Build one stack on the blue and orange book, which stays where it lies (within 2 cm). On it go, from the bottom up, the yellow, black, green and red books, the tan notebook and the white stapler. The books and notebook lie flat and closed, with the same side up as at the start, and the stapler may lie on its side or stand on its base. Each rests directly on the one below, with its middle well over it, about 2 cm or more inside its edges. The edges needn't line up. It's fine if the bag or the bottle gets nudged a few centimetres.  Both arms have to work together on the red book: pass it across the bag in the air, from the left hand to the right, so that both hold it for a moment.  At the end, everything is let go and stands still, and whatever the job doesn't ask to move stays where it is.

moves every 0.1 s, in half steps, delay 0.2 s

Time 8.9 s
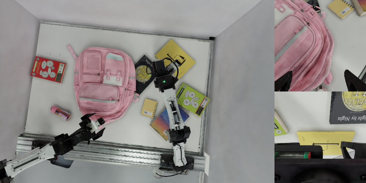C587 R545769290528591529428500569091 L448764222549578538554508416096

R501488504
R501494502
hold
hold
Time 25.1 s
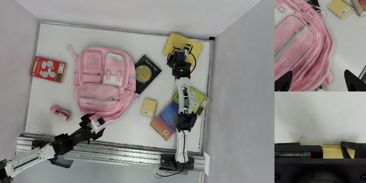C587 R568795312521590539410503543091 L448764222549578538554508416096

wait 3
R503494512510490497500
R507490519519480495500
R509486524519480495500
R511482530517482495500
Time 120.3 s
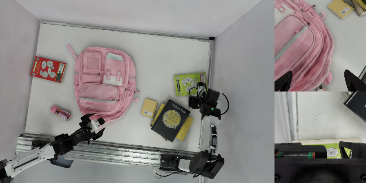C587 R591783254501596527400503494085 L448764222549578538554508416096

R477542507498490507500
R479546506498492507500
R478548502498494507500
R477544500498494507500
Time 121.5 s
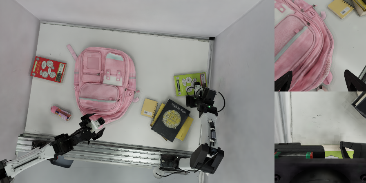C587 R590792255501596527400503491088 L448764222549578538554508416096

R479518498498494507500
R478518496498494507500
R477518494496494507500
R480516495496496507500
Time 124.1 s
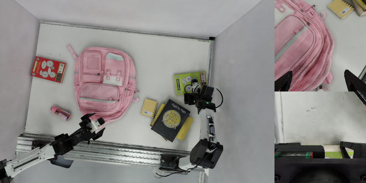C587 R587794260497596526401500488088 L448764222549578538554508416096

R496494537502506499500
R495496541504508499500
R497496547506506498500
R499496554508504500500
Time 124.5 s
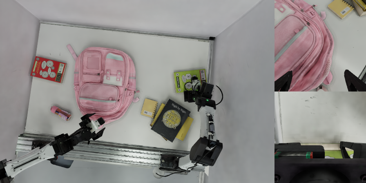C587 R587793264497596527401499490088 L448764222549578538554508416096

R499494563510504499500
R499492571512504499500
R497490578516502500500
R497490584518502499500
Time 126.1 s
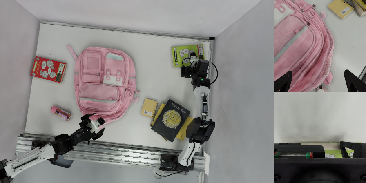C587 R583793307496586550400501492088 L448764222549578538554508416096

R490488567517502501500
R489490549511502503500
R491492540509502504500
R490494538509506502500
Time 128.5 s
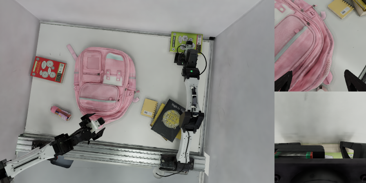C587 R577795324506580560401500510088 L448764222549578538554508416096

R505496509
R505496511
R505496509
R505496509
R505496509
R505496509
R505496509
R503490512508496498500
R502484514512492497500
R500478516513488496500
R497474519517486495500
R498468521519482495500
R496462524521480494500
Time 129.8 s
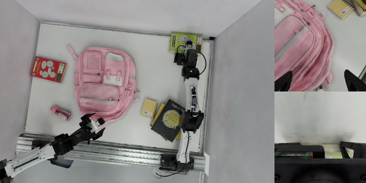C587 R577795324507580560401501511088 L448764222549578538554508416096

R495456526523476493500
R494450529525474493500
R494440529524468483500
R494430529525466472500
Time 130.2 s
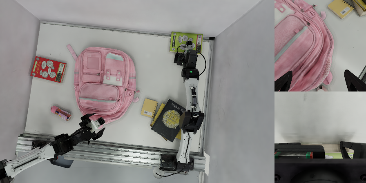C587 R577795324506578562400501510088 L448764222549578538554508416096

R494420531530468465500
R495412535536472457500
R496410538540480451500
R501408541544488448500
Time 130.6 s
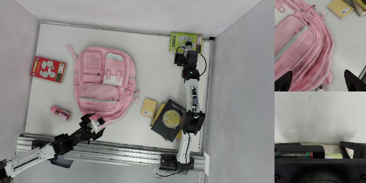C587 R577794323506577563400504505088 L448764222549578538554508416096

R502408545545494446500
R503410549545496446500
R504414551543500446500
R504416553541500447500
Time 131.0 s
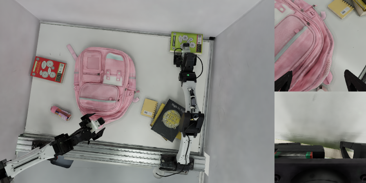C587 R577792323519570569402521506088 L448764222549578538554508416096

R509420554537496448500
R507426556534494451500
R505434555527494455500
R506442552520496459500
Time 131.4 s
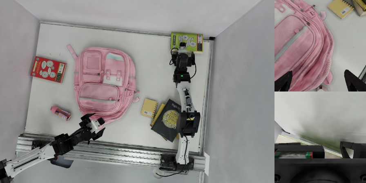C587 R578790325538560571411543512088 L448764222549578538554508416096

R508454542509494464500
R504464530501494473500
R501486504488496480500
R501504487481498483507
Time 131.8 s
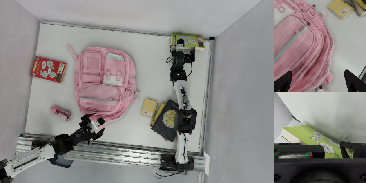C587 R580785331549546574419556518088 L448764222549578538554508416096

R504514476475502486507
R504518470473504487505
R503518466471506487500
R501516468472504489500
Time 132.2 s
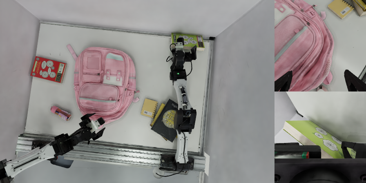C587 R581784332551544574423562517094 L448764222549578538554508416096

R498514471474504491500
R497514476477502494500
R498514478480500495500
R496514478480500495500
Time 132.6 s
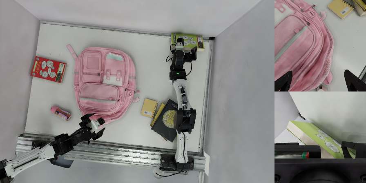C587 R581784331554545571426565516095 L448764222549578538554508416096

R496514478482500495500
R496512480482500497500
R495508483485500498500
R496504487489500499500
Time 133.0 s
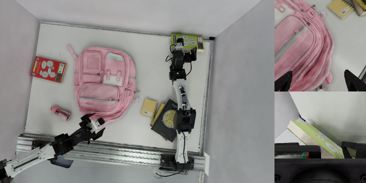C587 R581786329555547569427567513095 L448764222549578538554508416096

R500496492
R501496496
R501496496
R501496496
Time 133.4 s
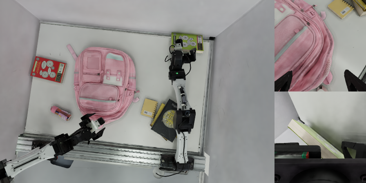C587 R581787328556549567427568511095 L448764222549578538554508416096

R501496496
R501496496
R499496498
hold
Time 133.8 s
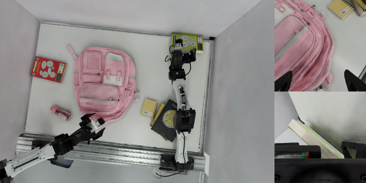C587 R581787328556550566427568511095 L448764222549578538554508416096

hold
hold
hold
hold
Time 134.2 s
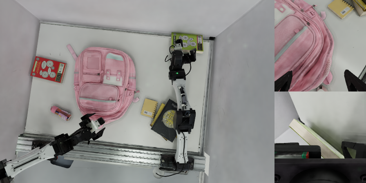C587 R581787328556550566427568510095 L448764222549578538554508416096

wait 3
R497496505495490491500
R494492510488480480500
R490492515484470471500
R487492520483464468500
R487494527484460467495
R485496529487458468495
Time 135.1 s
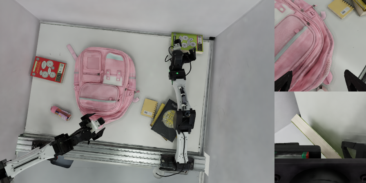C587 R580786328554550568434575498095 L448764222549578538554508416096

R481498530491456469488
R480498533494454471491
R481498535498452471485
R483494534498450471491
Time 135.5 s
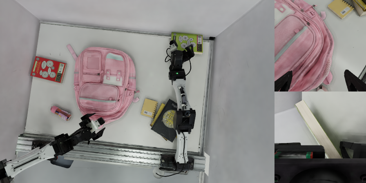C587 R577787331548549573448583478082 L448764222549578538554508416096

R486494533501448473484
R489492534503448474490
R489494534506448476482
R491492534508448477489
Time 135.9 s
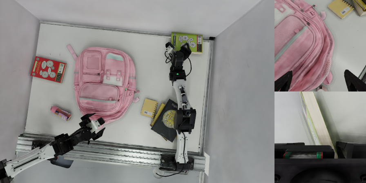C587 R575789333538549579464586464066 L448764222549578538554508416096

R493492533512448476482
R496490537516448477488
R499496532517456481477
R500500529519464486484
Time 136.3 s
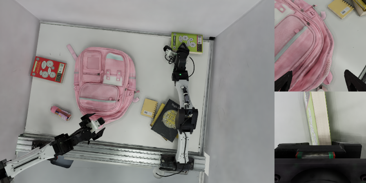C587 R573790335523549584482587454045 L448764222549578538554508416096

R503504524518476491464
R503508518515484496474
R503510512512490499481
R502506508512492499481
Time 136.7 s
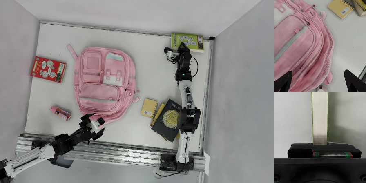C587 R573788337513546588495589454020 L448764222549578538554508416096

R501496502513492501481
R501486496513492501490
R500468484510492499490
R497452476508492500490
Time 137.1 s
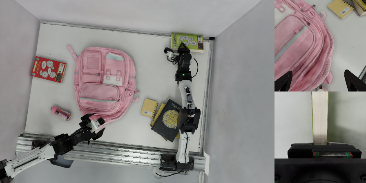C587 R573789337512544589495590457020 L448764222549578538554508416096

R496428464506494498490
R495406460508496500490
R490390443510498499490
R484376430514502498490
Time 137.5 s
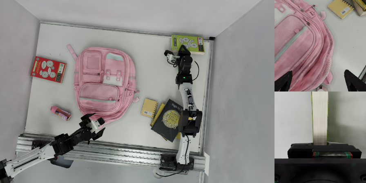C587 R573785331511545589495589455020 L448764222549578538554508416096

R478356421520504498490
R484360459527504499490
R478344460532506497490
R480368460533508499490
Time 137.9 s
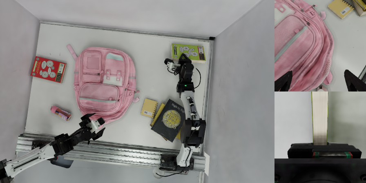C587 R571777314511553584496585448020 L448764222549578538554508416096

R483400434527512501490
R483410432529514500490
R485412440534514501490
R486408444535514500490
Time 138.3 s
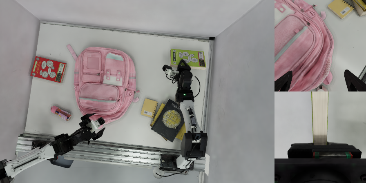C587 R567770302513553584497585447020 L448764222549578538554508416096

R486406444538514502490
R494408471538514502490
R494412471538514504490
R493418467537516504490
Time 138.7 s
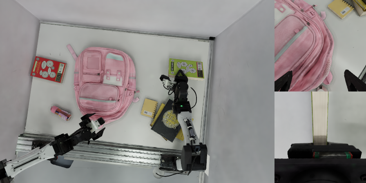C587 R564768290516552584497585447020 L448764222549578538554508416096

R489426445534516503490
R490428463532514503490
R490424465535514505490
R494426462535516505490
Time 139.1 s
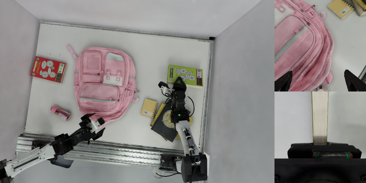C587 R562765279520550584496586449020 L448764222549578538554508416096

R492434442532516503490
R493438460530514504490
R494436462530514504490
R494442458528518504490
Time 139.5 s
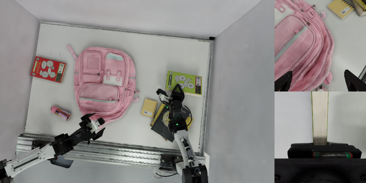C587 R559762269522547585496588452020 L448764222549578538554508416096

R492452436524518506490
R493454454523516506490
R497456453523518506490
R500462448520520505490
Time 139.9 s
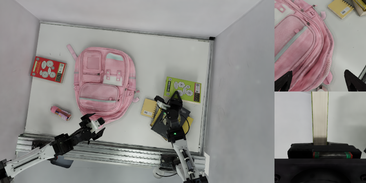C587 R556758259524543587495590456020 L448764222549578538554508416096

R496472428516520504490
R497474447516516504490
R500478448516518504490
R501492444516522504490
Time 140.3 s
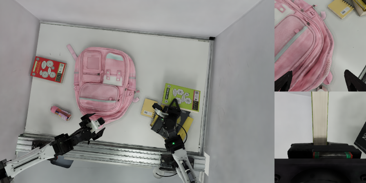C587 R553755249526541588494591459020 L448764222549578538554508416096

R498506426511522503490
R494512419513522503490
R501514421513524503490
R505520424513528503490
